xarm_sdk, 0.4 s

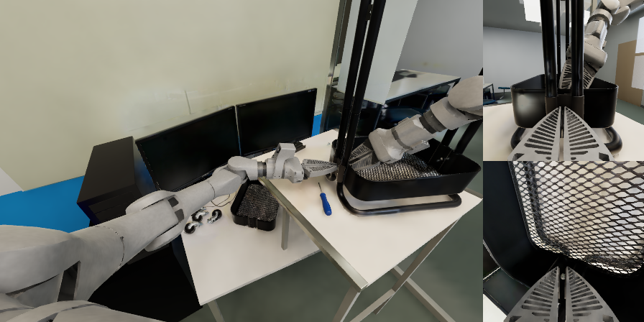R 642 -177 109, 28 56 -78, -87 -19 -45, 10. L 638 -131 105, 22 -97 -7, -98 -22 0, 3. Base. Head 13 36. Camera 46 35 547, 79 22 -58, 20 -98 -9
right.set_servo_cartesian([641.9, -176.7, 109.2, -150.2, 25.6, -63.6])
right.set_gripper_position(74)
left.set_servo_cartesian([637.9, -131.2, 105.0, -176.9, -85.8, -80.4])
left.set_gripper_position(20)
base.move(0.0, 0.0, 0.0)
head.move(12.7, 36.2)

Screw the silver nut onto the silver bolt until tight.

right.set_servo_cartesian([643.9, -175.3, 110.9, -160.7, 27.3, -68.0])
right.set_gripper_position(75)
left.set_servo_cartesian([638.0, -131.2, 105.0, -176.5, -85.8, -80.8])
left.set_gripper_position(22)
head.move(12.8, 36.3)
